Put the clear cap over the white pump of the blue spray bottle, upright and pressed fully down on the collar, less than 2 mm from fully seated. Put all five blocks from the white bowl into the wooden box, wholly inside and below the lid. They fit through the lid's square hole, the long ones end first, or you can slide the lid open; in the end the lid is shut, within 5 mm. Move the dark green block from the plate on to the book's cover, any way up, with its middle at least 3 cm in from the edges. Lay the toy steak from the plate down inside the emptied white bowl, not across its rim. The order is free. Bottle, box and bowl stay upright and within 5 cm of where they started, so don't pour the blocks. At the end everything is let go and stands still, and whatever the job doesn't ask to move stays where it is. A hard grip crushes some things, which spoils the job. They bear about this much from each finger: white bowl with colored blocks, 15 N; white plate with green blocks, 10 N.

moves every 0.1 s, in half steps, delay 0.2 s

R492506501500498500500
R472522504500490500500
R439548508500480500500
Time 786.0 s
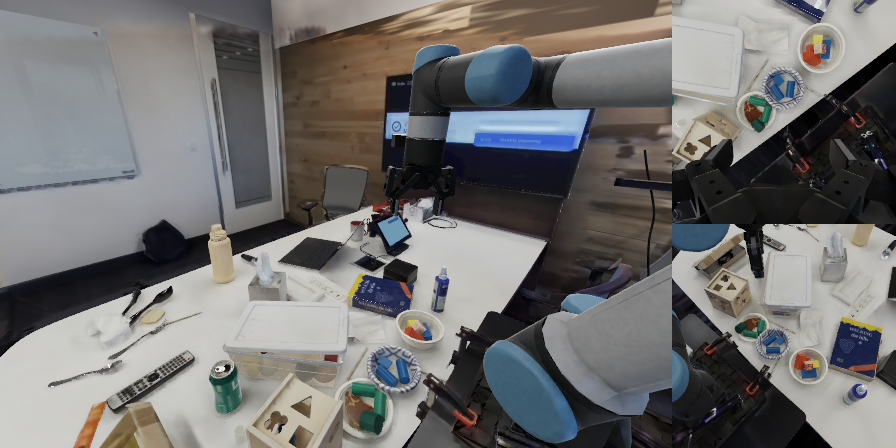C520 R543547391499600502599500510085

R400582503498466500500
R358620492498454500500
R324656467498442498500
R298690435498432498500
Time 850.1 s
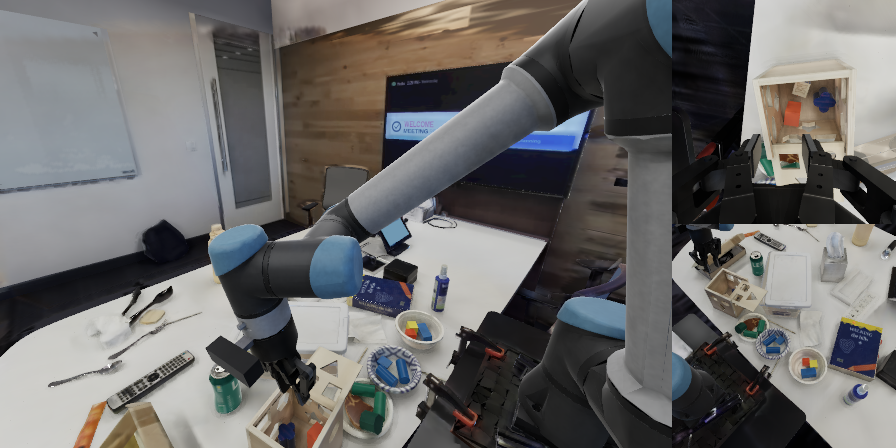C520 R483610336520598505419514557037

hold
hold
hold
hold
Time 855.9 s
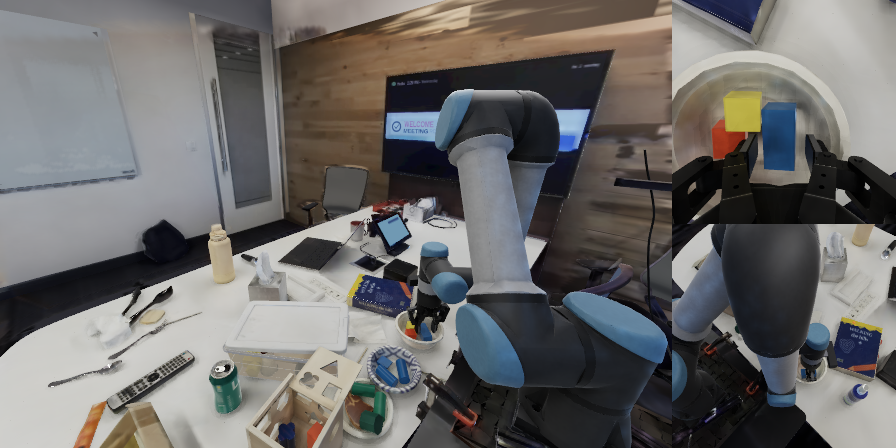C520 R575660430504600501599496511043

R498500502500500500460
R498500502500500500460
hold
R498488498500500500471
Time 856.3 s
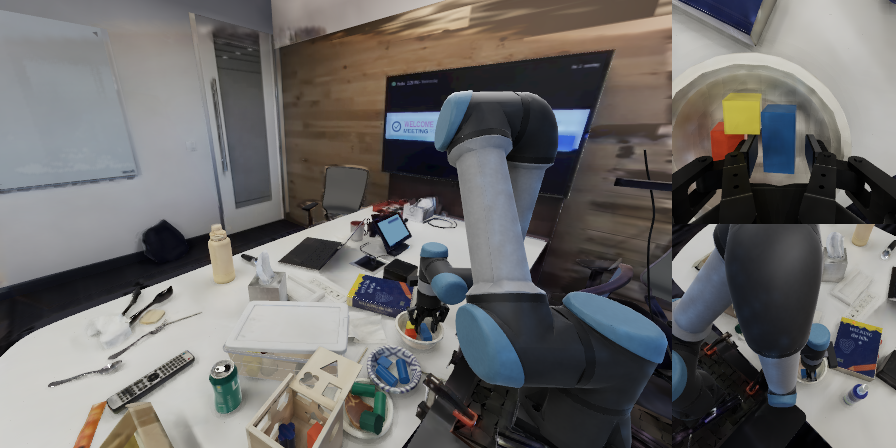C520 R575661431504600501599496511036

R500476498500500500472
R500464498500500500472
R500454498
R500450498
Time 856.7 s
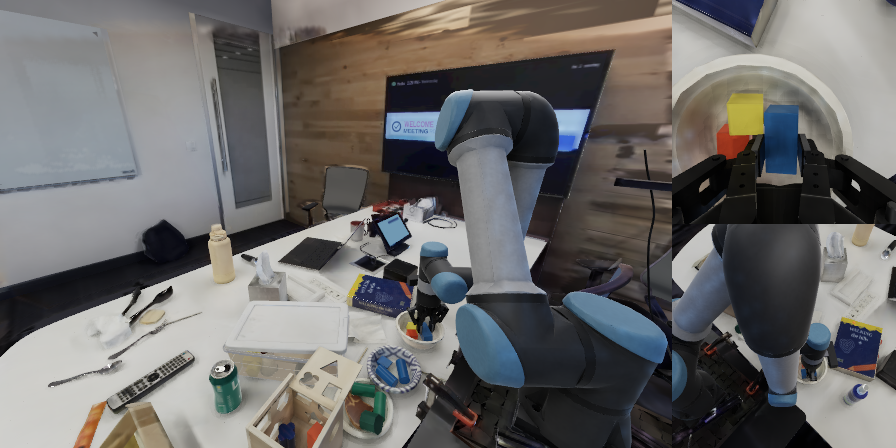C520 R575660431504600501599496511028

R500448498
R500448498
R500458498
R500458496
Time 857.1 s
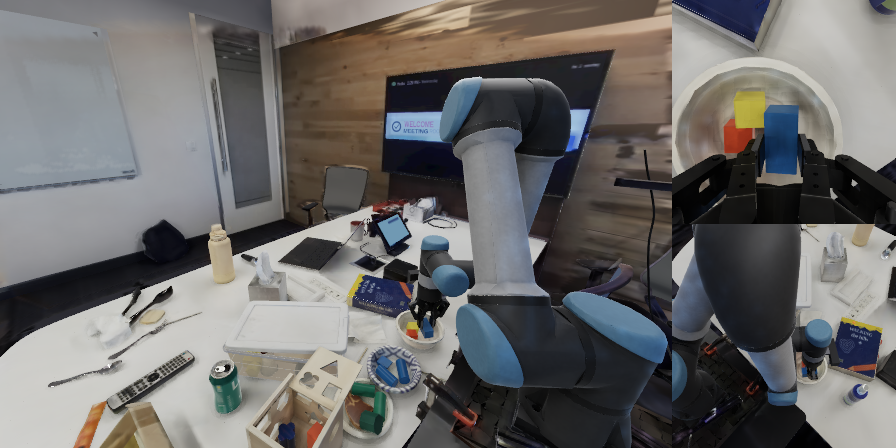C520 R575654431504600501599496511028

R500456496
R500452496
R500450496
R500454496
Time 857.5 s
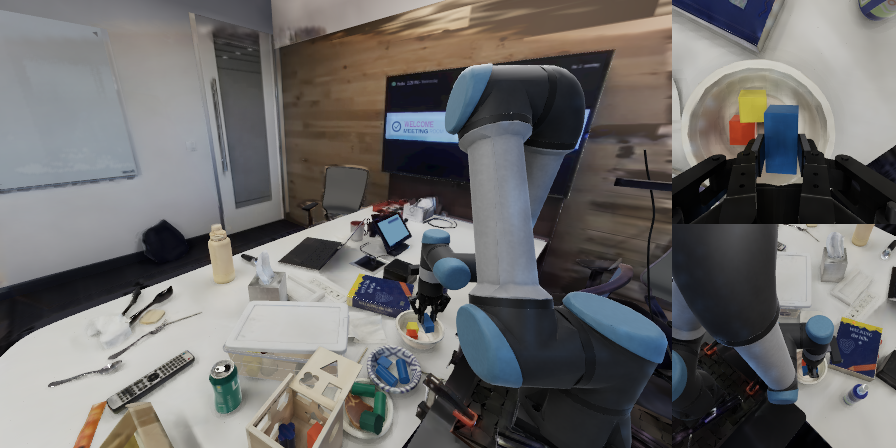C520 R575649431504600501599496511028

R500454496
R500452496
R500450496
R500448496
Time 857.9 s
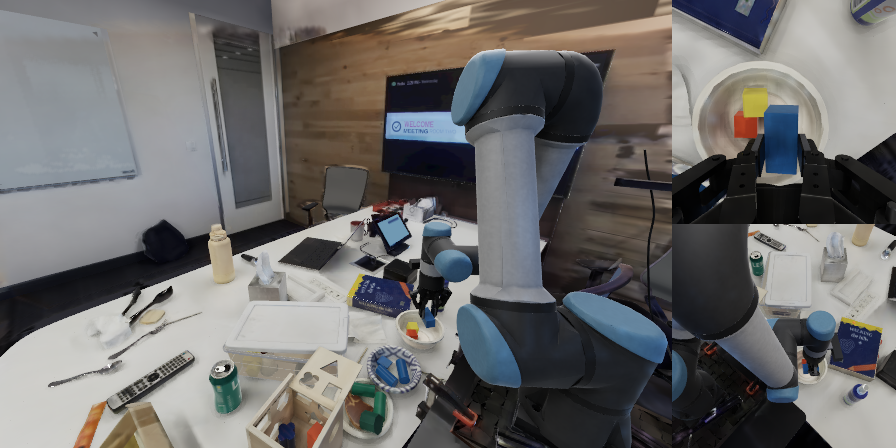C520 R575644431504600501599496511028

R500454498
R500466498
R500476500
R500486500
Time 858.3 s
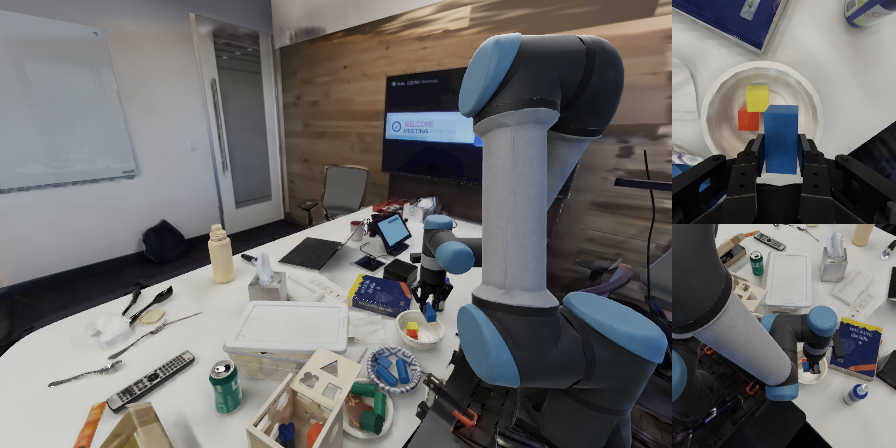C520 R575638431504600500599496511028

R500490500
R500494500
R500494500
R500496500
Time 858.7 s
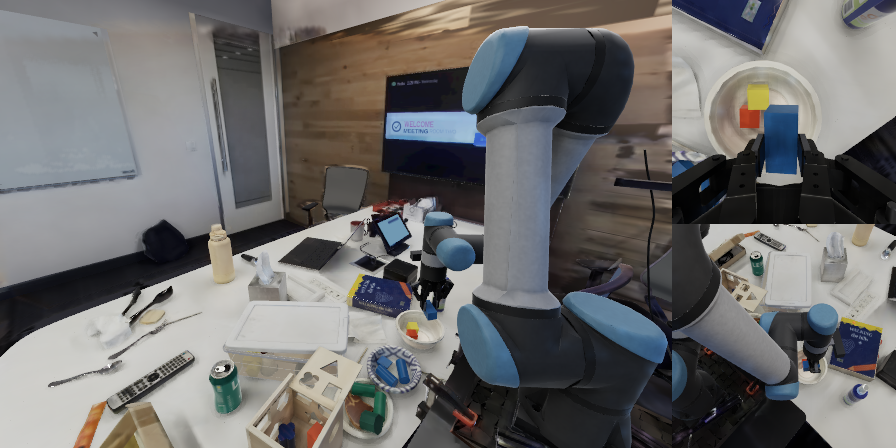C520 R575637431504600500599496511028

hold
hold
hold
hold
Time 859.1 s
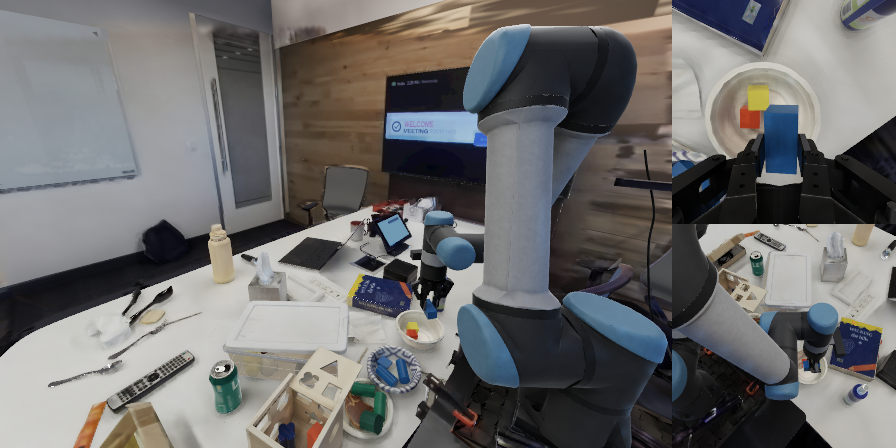C520 R575636431504600501599496511028

hold
R492500497498494500490
R468498496498482500490
R433492489498460502490
R389486482496436502490
R344478467496410502490
R303472446494384502490
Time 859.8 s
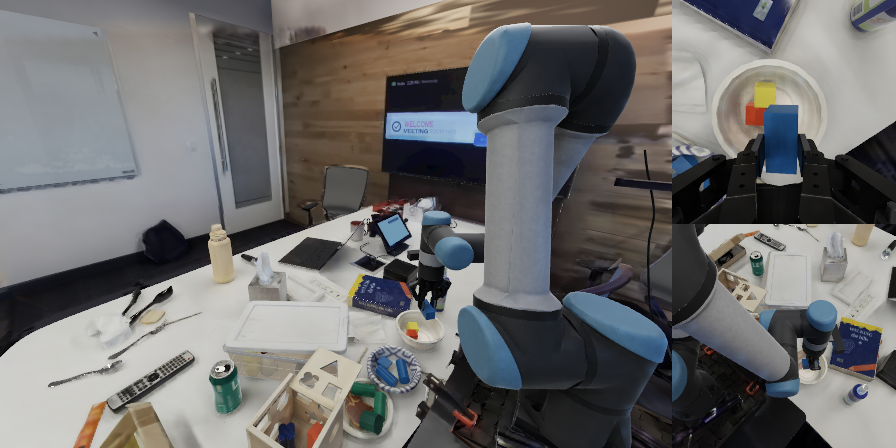C520 R571636430504600500598496518028

R267464419494364504490
R313470428496388502490
R297466401494376504490
R283460370494364504490
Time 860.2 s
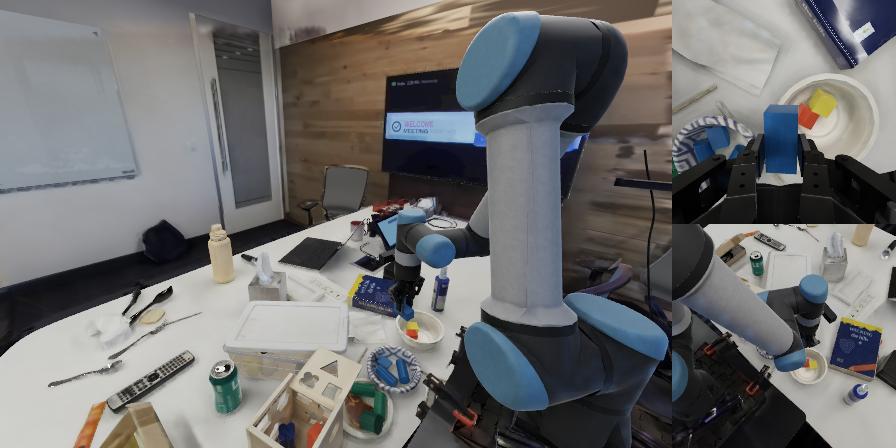C520 R554633425504600499586497552028

R326468389496390502490
R308460354494374502490
R305454317494362502490
R345462346494388502490
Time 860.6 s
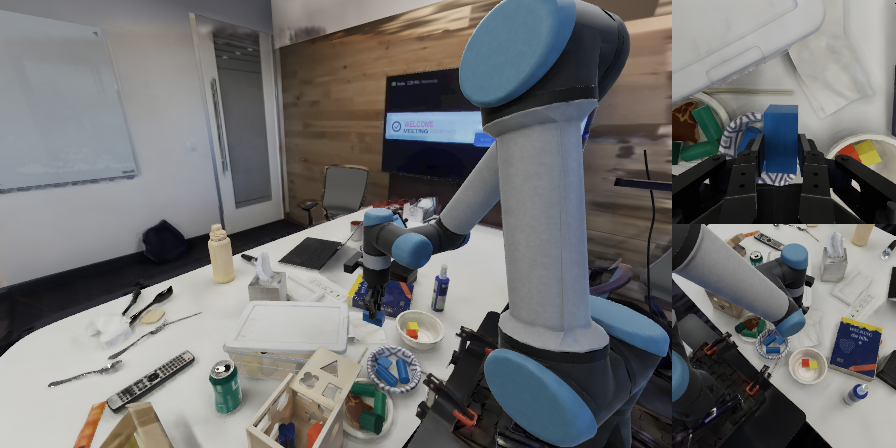C520 R529630413503600498547500588028

R339456310494374502490
R347452282494368502490
R380460323494394502490
R386456297494386502490
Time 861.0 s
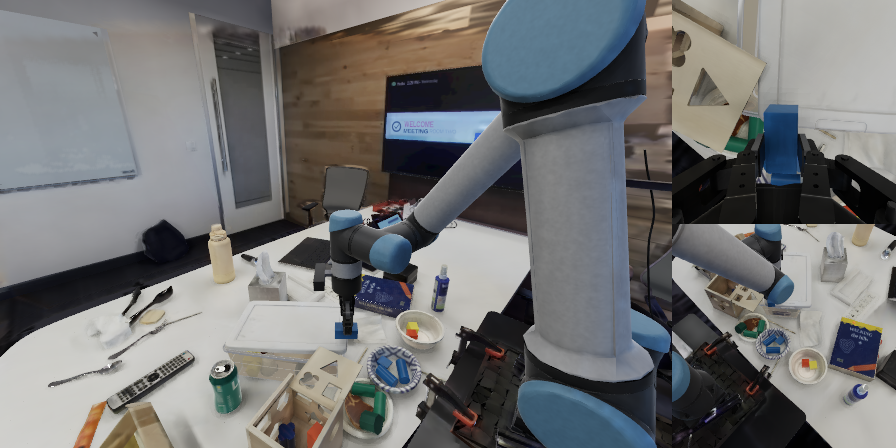C520 R506625391504600497492503600028

R399454284494384502490
R410452271492382501490
R426454276494386502490
R446460304494402502490
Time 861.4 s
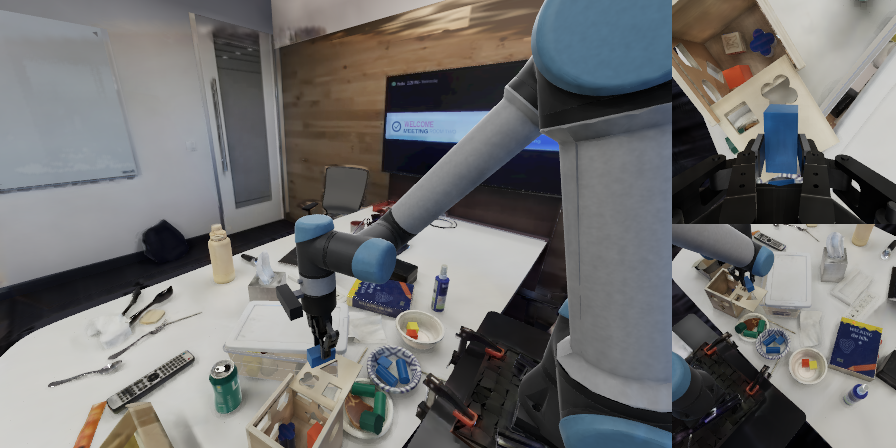C520 R493620370505600497452505587028

R463468351496426502490
R477478402496452502490
R486486443498472502490
R490492469498486500490
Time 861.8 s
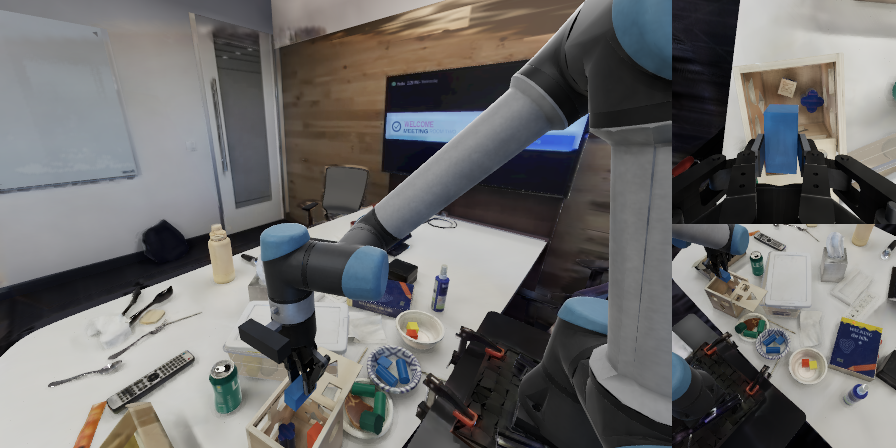C520 R485615342506600497417507555028

R493494485500494500490
R494496494
R494496498
R496498500
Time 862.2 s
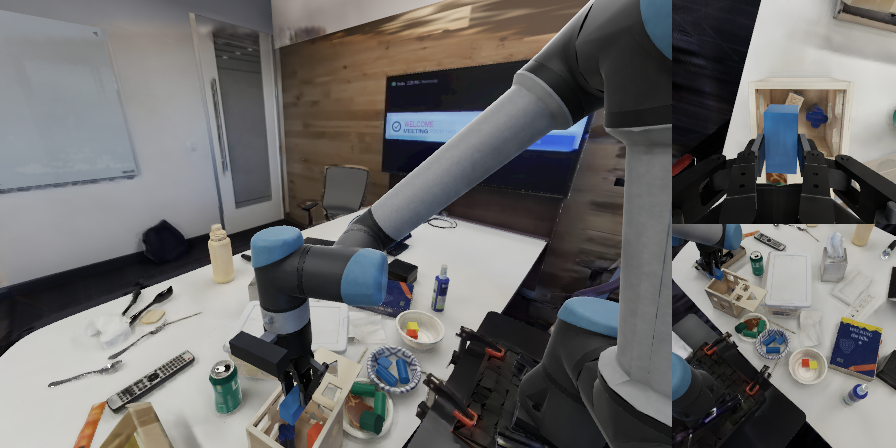C520 R484614337507600497412507547028

hold
hold
hold
hold
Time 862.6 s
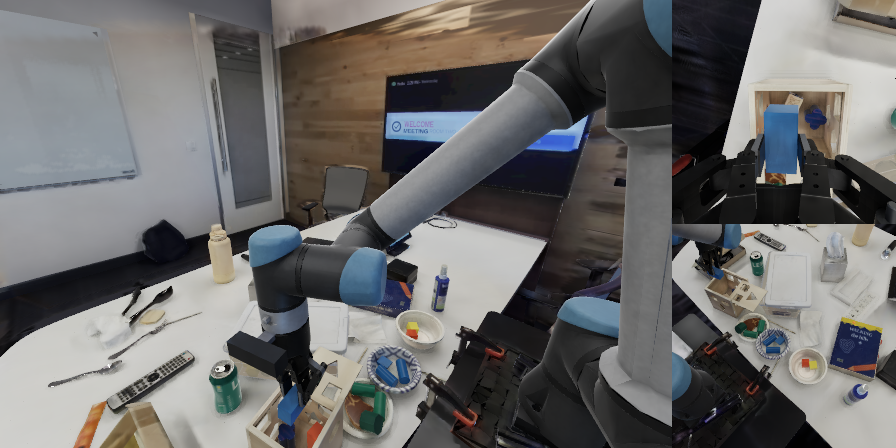C520 R483614337506600497412507547028

hold
R498522502
R488570505
R481634507
R481690507
R490714503
R498692500
R504640498
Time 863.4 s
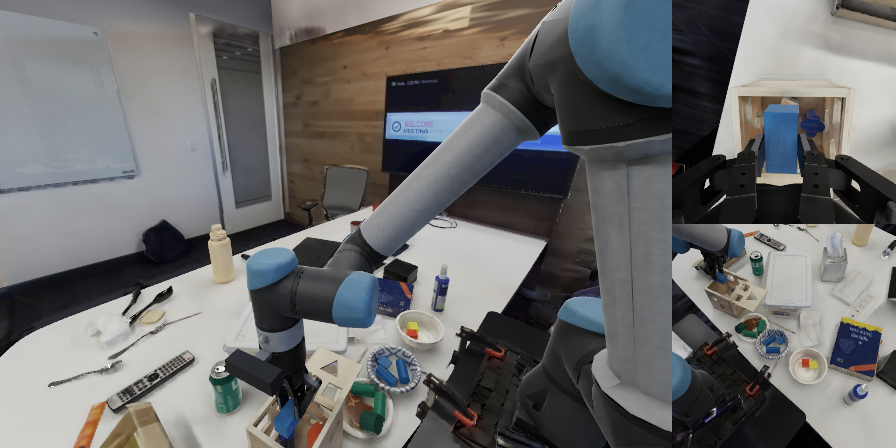C520 R481626338506600497412507547028

R508588499
R508548499
R506524498
R506512498
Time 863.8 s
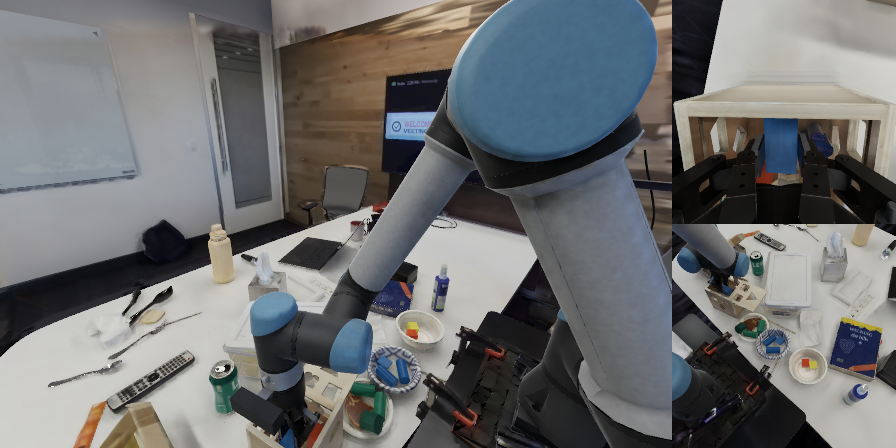C520 R480645338506600497412507547028

R504506498
R504504498
hold
hold
